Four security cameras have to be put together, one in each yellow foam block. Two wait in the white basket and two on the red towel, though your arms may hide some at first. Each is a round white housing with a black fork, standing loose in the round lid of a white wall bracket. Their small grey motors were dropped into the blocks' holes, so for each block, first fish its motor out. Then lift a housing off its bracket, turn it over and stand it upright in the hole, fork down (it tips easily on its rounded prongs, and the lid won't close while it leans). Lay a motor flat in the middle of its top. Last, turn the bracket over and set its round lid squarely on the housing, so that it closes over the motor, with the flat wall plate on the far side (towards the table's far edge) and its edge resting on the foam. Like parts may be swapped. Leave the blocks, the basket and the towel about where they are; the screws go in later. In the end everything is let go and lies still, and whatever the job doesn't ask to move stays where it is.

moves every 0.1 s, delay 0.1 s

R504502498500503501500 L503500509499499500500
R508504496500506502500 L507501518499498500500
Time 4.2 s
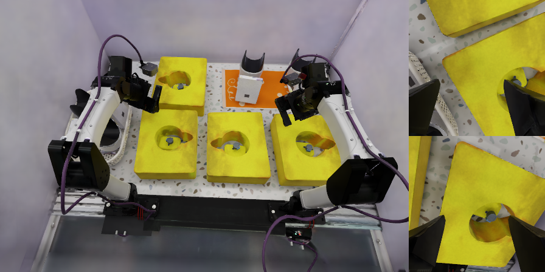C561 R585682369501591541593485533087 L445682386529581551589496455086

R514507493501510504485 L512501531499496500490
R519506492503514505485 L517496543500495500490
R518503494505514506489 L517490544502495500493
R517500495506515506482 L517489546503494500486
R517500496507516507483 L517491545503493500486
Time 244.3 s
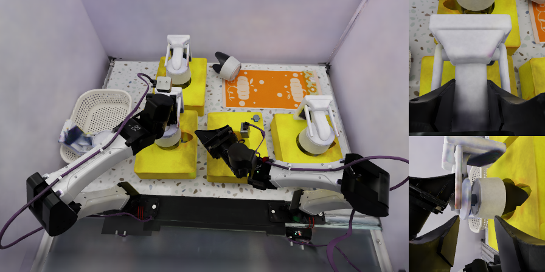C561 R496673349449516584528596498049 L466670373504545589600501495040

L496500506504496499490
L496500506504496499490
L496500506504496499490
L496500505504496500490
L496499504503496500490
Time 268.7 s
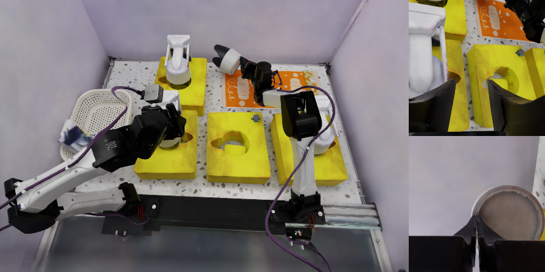C561 R543689456488518598466592479003 L479653350530539587592463485045

R498426487512500498498 L511520490495502491500
R494427480509499493498 L513527488494503490500
R493435482509499494498 L513520490495503491500
R489439473505498489498 L515524490495503489500
R487438467504498485498 L516525490494502487500
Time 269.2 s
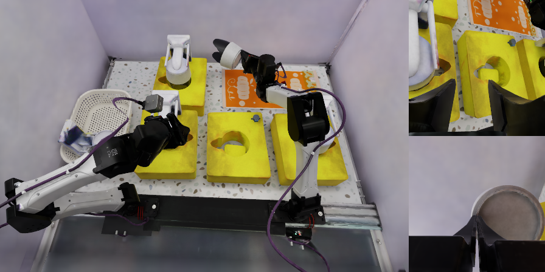C561 R542676452487516598472594480003 L482660346536542584587454486045

R490443469503499486498 L515524492495502489500
R491441465503499483498 L515525492494502488500
R492444463502499481498 L515524494495502487500
R496455468501500483498 L513523494495502489500
R496458464501500481498 L512525495495502489500
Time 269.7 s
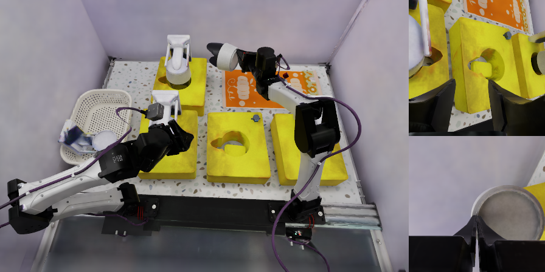C561 R535665441484524596492596474003 L485668343541543580582444488045

R496460461500500480498 L512523497495501488500
R498465466500501482498 L511521498496501489500
R498462462500500481498 L510523498495501490500
R499459460501499480498 L510523499495500489500
R502460466502500482498 L509522499495500490500
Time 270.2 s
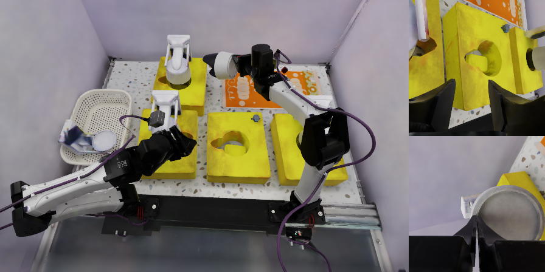C561 R530662428485536592515593466003 L487675342546543577576435491045

R502455463503499481498 L508522499496500490500
R501451461504499481498 L508518500496500490500
R503452468505500484498 L507515500497500491500
R503453464504499483498 L505511500498501494500
R505456461503499481498 L505506499499501495500
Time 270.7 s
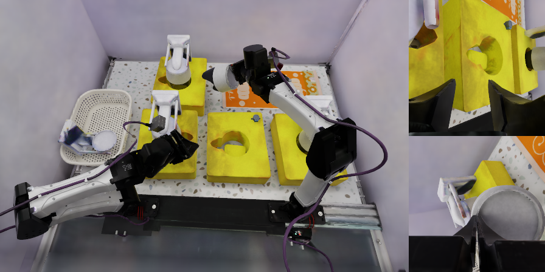C561 R526659414488547588538584461003 L489681341549543576571429495045

R508461468503500483498 L503505499499501496500
R507463463503499481498 L502506499
R508465460502498480498 L501507499
R510467468503500483498 L501508499
R510468463503499482498 L501507499
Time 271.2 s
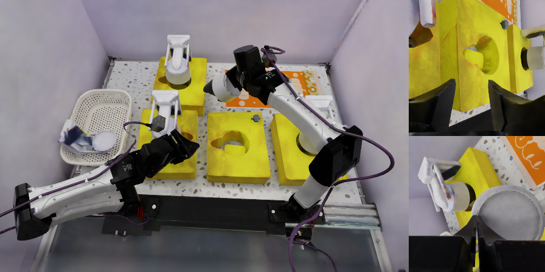C561 R523657401493554584559570459003 L490682341551542575568427495045

R512470461503499480498 L501504500
R514471468503500483498
R513472464503498481498
R515474462503498479498
R517475470504500482498
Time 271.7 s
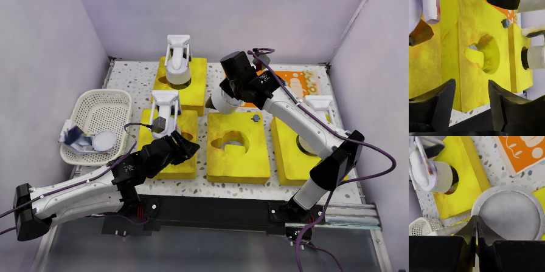C561 R520656388498560580575554461003 L490683341552542575567426495045

R515478465503498481498
R516482464502498479498
R518482472503500482498
R515489470502499481498
R515498474501499480498
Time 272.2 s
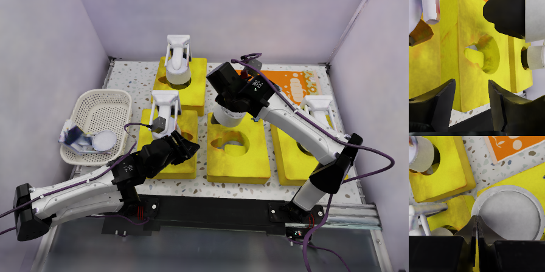C561 R518656374503564577587536467003 L490683341552542575567426495045

R515501477501500480498
R512503480502500482498
R512503486502501484498
R513501490503502486498
R513500493504503488498
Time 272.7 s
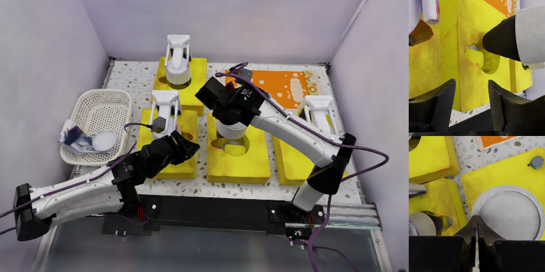C561 R518660364509568573594519472003 L490683341552542575567426495045

R513498496504503489498
R512497497505503490498
R512497498505503490498
R512497498505502490498
R512497498505502490498
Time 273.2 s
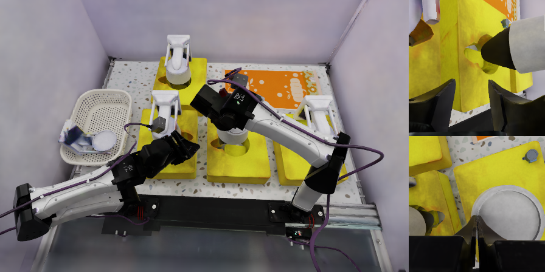C561 R517663360512569571595512473003 L490683341552542575567426495045

R512497499505502490498
R513495501505503491498
R513495503506503492498
R513493504506503493498
R513491505507503494498
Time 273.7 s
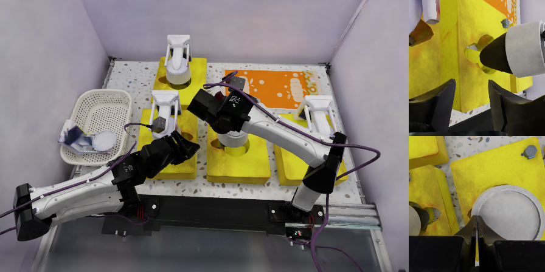C561 R517665358513570570596509473003 L490683341552542575567426495045

R513491505506503494498
R513491505506503494498
R512492504506503494498
R510492504505502495498
R506493503504501497498
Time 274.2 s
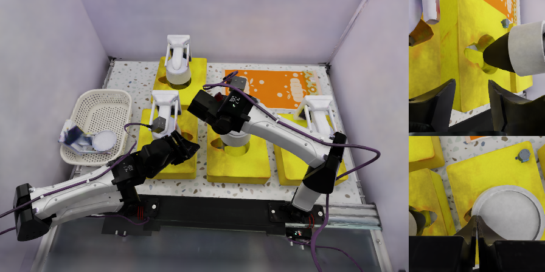C561 R519664359517567572596506472003 L490683341552542575567426495045

R503494503503501499498
R501495502
R500496501
R499497501
R498498500
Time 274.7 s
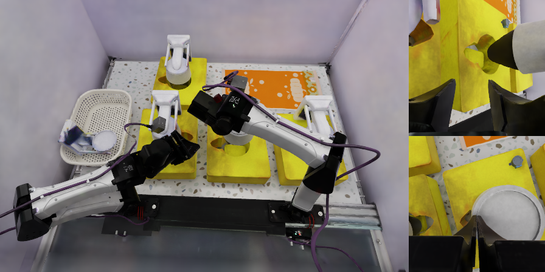C561 R521663359520565574596503471003 L490683341552542575567426495045

R498499500
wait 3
R500500501
R501500502499501502498
R501506502
R500511501
R497519501500500503498
R497527501500500503498
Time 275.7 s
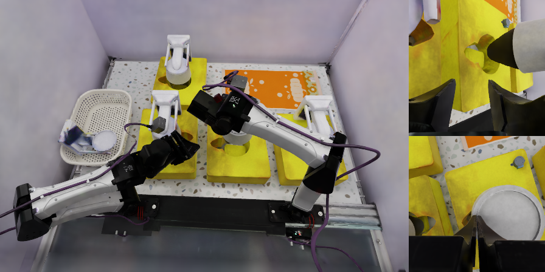C561 R520664360519564574596505471003 L490683341552542575568426495045

R498528501500500503498
R498524502501500505498
R498514502501500505498
R499512501501500505498
R499511500500500504498
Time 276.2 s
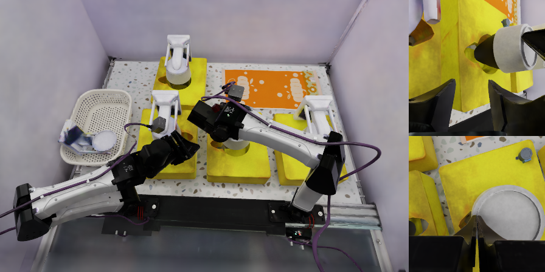C561 R520673360520564574596504471003 L490683341552542575568426495045

R501511499500500503498
R502510499
R502509500
R502508500
R502507500
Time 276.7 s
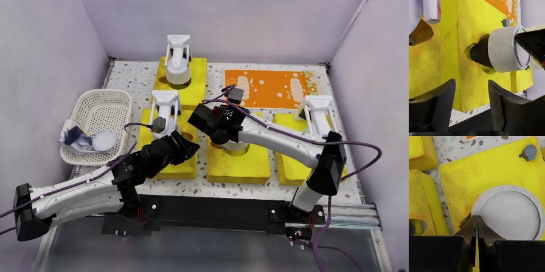C561 R520677360519564574596505471003 L490683341552542575568426495045

R501508500
R501510500
R503509499499500502498
R504507498499500501498
R504504498
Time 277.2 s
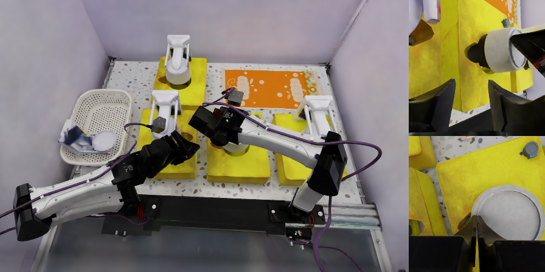C561 R520679360519564574596505471003 L490683341552542575568426495045

R504503498
R504503498
R504503498
R504503498
R504503498
R503503499
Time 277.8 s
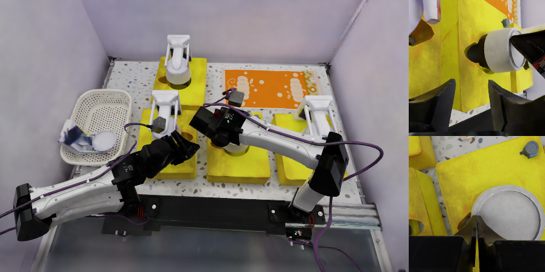C561 R520679360519564574596506471003 L490683341552542575568426495045

R502503499
R501503499
R501503500
R501503499
R501502499
R501502499
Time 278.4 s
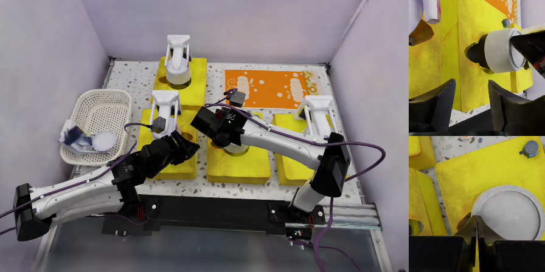C561 R521680360518564574595507471003 L490683341552542575568426495045

R501502499
R500502499
R500502499
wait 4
R500502499499499499514 L496498497500501502500
R500501499499499499511 L492497495499501503500
R500501499499500499510 L483494490496503506500
L476490487494504509500
R501498499500499500500 L468483484493506512500
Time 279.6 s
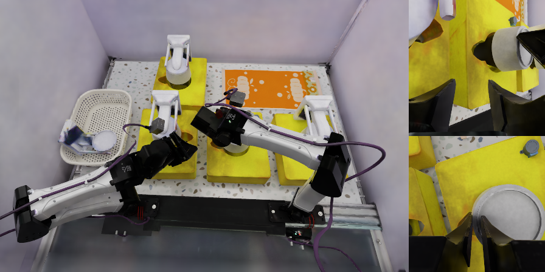C561 R521680360518565574595507471014 L486685340549547574571429498045

R500494498501499501500 L464480481492508514500
R500493498 L468486481492508514500
R500490497501499503500 L465494482491508517500
R499487496502499504500 L462495484490508519500
R499485497503499505500 L461491488491508518500
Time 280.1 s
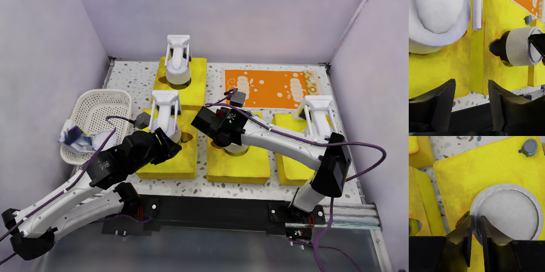C561 R521679359518565574596506471014 L473679338542558570580440502045

R498479495504498506500 L460487492492507518505
R498476494504498507500 L462490492491509518505
R497476493504497507500 L467492493491510517500
R496474491505497508500 L467491496492510516500
R495472490505496509500 L467489499493511516500
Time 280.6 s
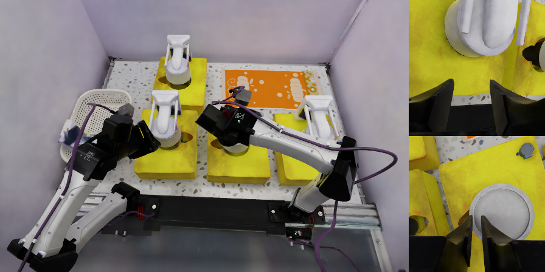C561 R522674358514564575595512472014 L454676340524572565591459512049

R495474490505496508500 L472488501494511514500
R501475499503495507500 L470488505494511513500
R506476508501494504500 L469488507495511512500
R509478514500494503500 L467488509495511512500
R513481524499493502515 L465487511496510511500
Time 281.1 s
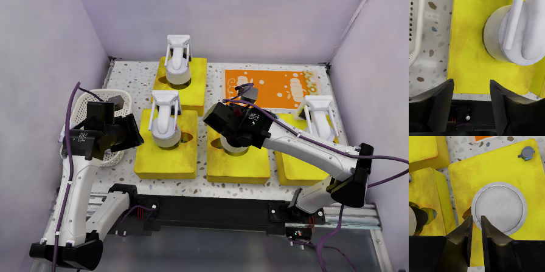C561 R524667356507564577596518477014 L438675343510581557596478515049

R513482531499492501515 L466487511497512511500
R513483535499490501511 L464486512497511510500
R505484527500491502500 L475487510499510507500
R503486528500489502511 L475487511499511507500
R503488531500488502511 L472488511499511507500
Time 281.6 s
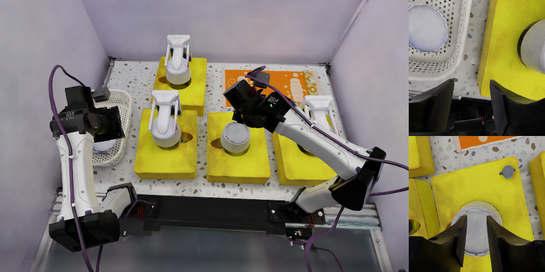C561 R535666365507569572597512479030 L423674347500587550599492514049

R507491538500488501508 L465486513499510507500
R504490534502491502500 L472486511501508506500
R500498532501488501512 L473488511500509505500
R499506532499487500512 L471488511500510505500
R505512536498486500508 L463487514500509506500
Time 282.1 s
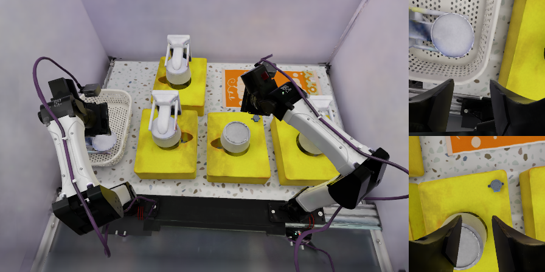C561 R543668373503574567599508487046 L410673350494589545599501511049

R504510532499489500500 L471489512501508505500
R503513528499487500500 L472490512501509505500
R501518524499486499500 L469489514502509506500
R505526526497485499500 L459488517502509507500
R505523524498488499500 L467491515502507505500
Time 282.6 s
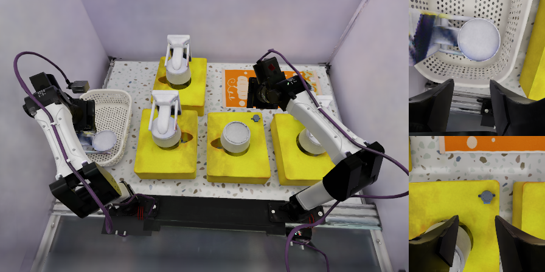C561 R550674380498579561600505497051 L396673353490591541599507508049

R501523519498488499500 L467493516502508505500
R495520513500487499500 L465493516503509506500
R495520511500488500500 L460493517503509506500
R495517512501491500500 L467493516504507505500
R495514512501493501500 L474495516504508505500
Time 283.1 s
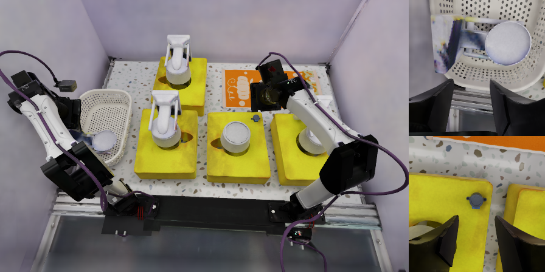C561 R554683381494584554600501509051 L382675355488592537599512504049

R493511512502494501500 L479495516504508504500
R493510510502494501500 L478495515505507504500
R493509510502495501500 L479496515505506503500
R493508510502496501500 L483495515505505503500
R494506512503497502500 L486493515505505502500
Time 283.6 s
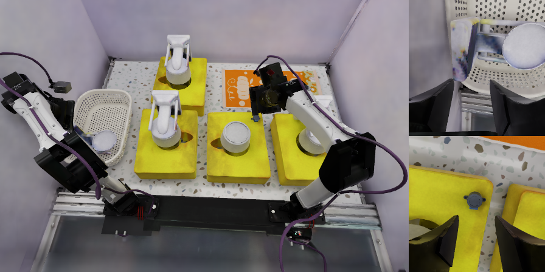C561 R554687380492586551599500515051 L374677356486593535599514500049

R494504512503498502500 L488492515505505502500
R494503512504499502500 L488493514505505502500
R493501512504499502500 L489494513505505502500
R493501512504499502500 L489494513505504502500
R493501512504499502500 L490493513505504502500
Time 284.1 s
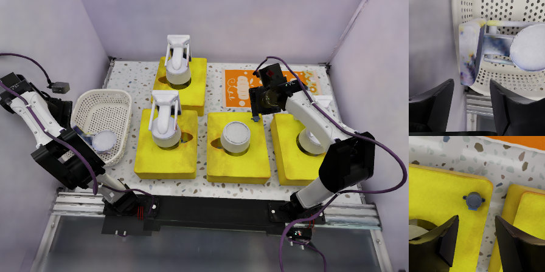C561 R554688381492586551599500516051 L371679357486593535599515498049

R494501511503499502500 L491493513505503501500
R495501508 L491493513505503501500
R497500504 L491493513506503501500
R498499502 L491493514506502501500
R500498500 L491494514506502501500
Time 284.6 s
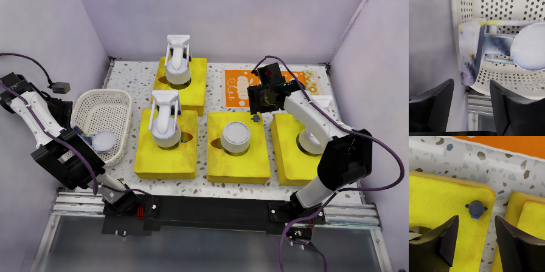C561 R553689384490584553599501517051 L371679357487593535599516497049

L490494513505502501500
L489494512505501503500
L488495511505500503500
L487496511505500503500
L487496511505500503500
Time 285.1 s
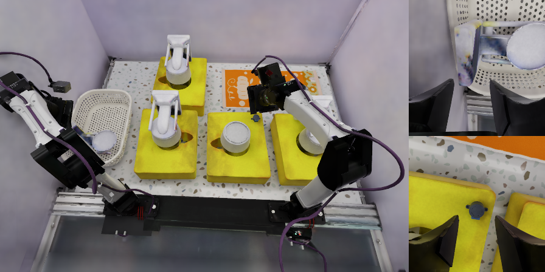C561 R553689384490584553599501517051 L372678358489593535599513495049

L487496510505500504500
L486496509504499504500
L486497508504499504500
L486497507504499504500
L487498507504499504500
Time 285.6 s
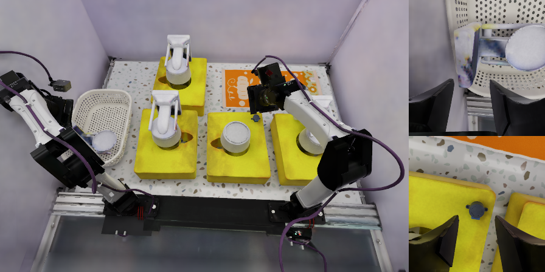C561 R553689384490584553599501517051 L373678359490593537599513494049

L487498506503499504500
L487498506503499504500
L487498506503499504500
L487498506503498504500
L487498506503498504500
L487498506503498504500
L487498506503498504500
L487498506503498504500
L487498506503498504500
R499508501 L487498505504499506500
R499515501 L486498504505499508500
R499518502 L486498503505499509500
R500500500500500500500 L500500500500500500500
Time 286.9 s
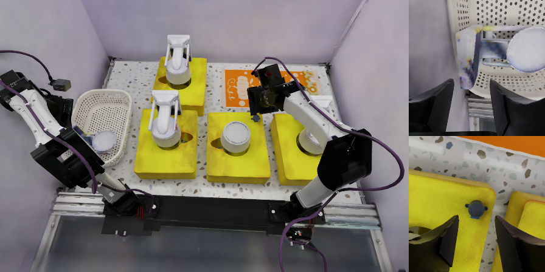C561 R553691383491585552599500517051 L372677360489592538599514493049

R500500500500500500500 L500500500
R500498501 L501500503
R499498501 L502500502
R499498502 L501500502
R499498502 L502502499
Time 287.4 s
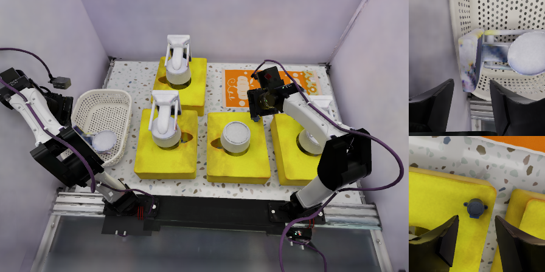C561 R554693382491586551599500517051 L372676361489591539599515492049

R499498502 L503502498
R499498502 L503502498
R498503505502500501500 L508496501500501500505
R496508509504500502500 L513490504501503502505
R496513509504500502500 L514489504503504504500
R497520507503500501500 L516488502503504506500
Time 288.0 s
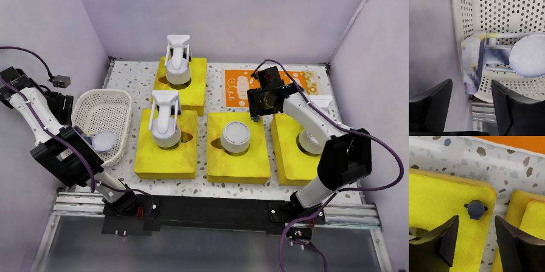C561 R553693383491585552599500517051 L371676363487590541598517492053

R498521505 L516493494502503507500
R498520505 L515498486500502508500
R498516505 L516505478498500507500
R498513504 L516508476496499505500
R499512503 L516509477495500503500
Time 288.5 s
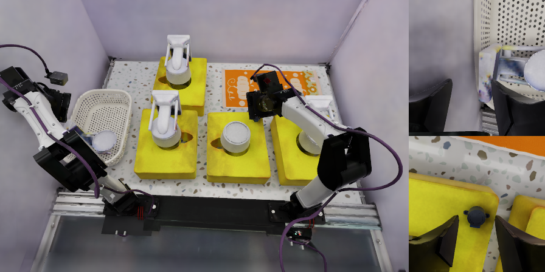C561 R553696384490584554599501517051 L367673366476584549595530496053

R499511502 L517508478494500501500
R499512501 L518509478494501500500
R499512501 L516510478493500499500
R500511500 L515512477493500499500
R500507501 L513512476493499500500
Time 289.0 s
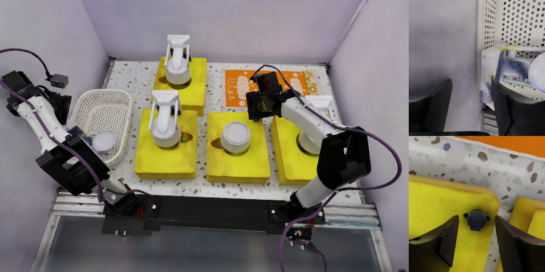C561 R553698384490584554599501517051 L366674365473582550594533497053

R499502501 L513512477492499500500
R499499501 L513509478493499500500
L513505480493499501500
L513505480493500501500
L513505480493500501500
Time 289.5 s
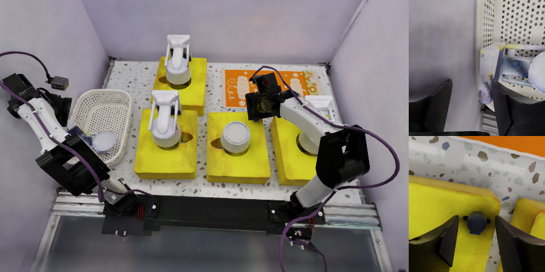C561 R553699384490584554599501517051 L366676364474583550595532497053

L513505480493499501500
L513504482494500500500
L512502488495500499500
L512503493497502497500
L512506496497502496500
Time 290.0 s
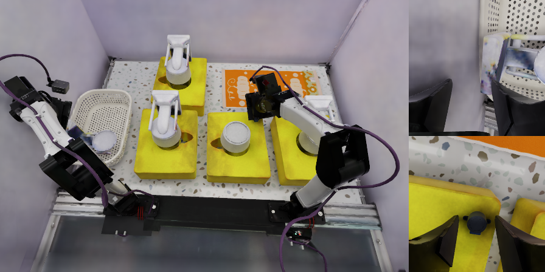C561 R553699384490584554599501517051 L365676360468583546593537498053

L511507498498502495500
L510505500499502496500
L507503501500501497500
L505501503
L503500503
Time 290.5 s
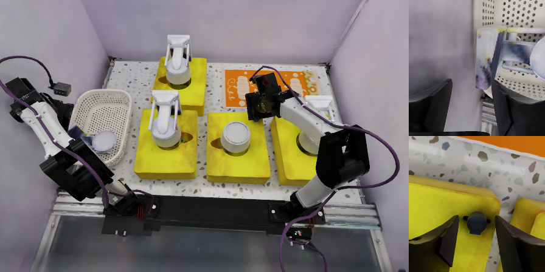C561 R553699384490584554599501517051 L367677358470585543594534497053

L503500504
L502499504
L501499503
hold
hold
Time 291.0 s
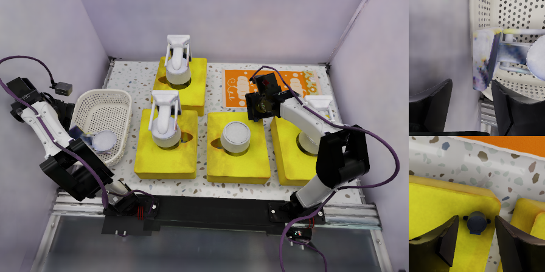C561 R553699384490584554599501517051 L368677358472585544594533496053

hold
R500500500500500500460 L498507501
R500500500500500500460 L498514503
R500500500500500500462 L497526505501500500500
R500500500500500500476 L495533508
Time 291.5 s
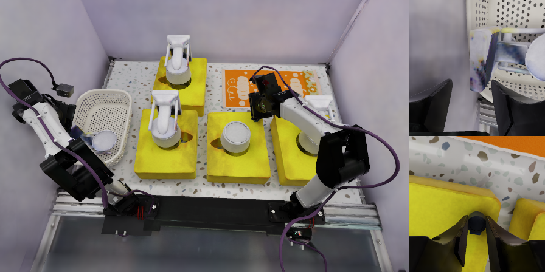C561 R553699384490584554599501517025 L369680358473586543595532495053

R500491500500500500476 L492532511502501502500
R500482499500500500476 L490529513503501503500
R502467499 L489522514503500504500
R502453500 L489520513503500503500
R502455501 L491515511502500502500
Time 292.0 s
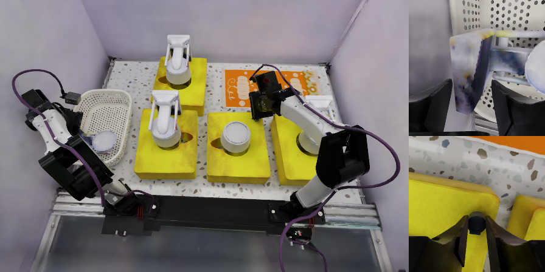C561 R553696384491585552599500517025 L369692359474586543595532495053

R501454493503499501490 L491509508
R502455484502498500490 L492506506
R501450479503497500490 L494505505
R497443478505496501490 L495506504
R493444474506495501490 L496506503
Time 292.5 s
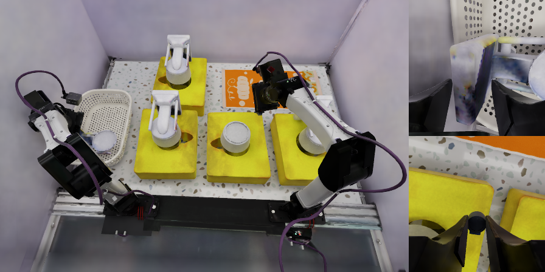C561 R553682382490584553598501518025 L368693361473585545594533495053

R492447470505494500490 L497506502
R488457465504494499490 L498503501
R485465463503494499490
R484472462503495499490
R481483464502497499490
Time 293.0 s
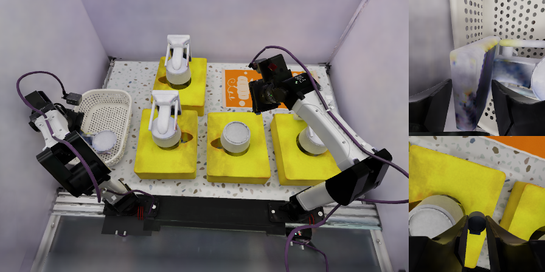C561 R546668371483582554596500529025 L367695362473585545594533495053

R479492468501499500490
R478497472501500500490
R487499482
R492503485501503500490
R495505488501504500490
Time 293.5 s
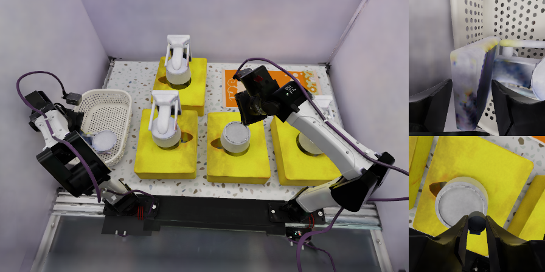C561 R535666360479583552593501537025 L367695362473585545594533495053

R493506487501503499490
R491503488501502500490
R494501492502503501490
R497502495502503500490
R498502496502503500490
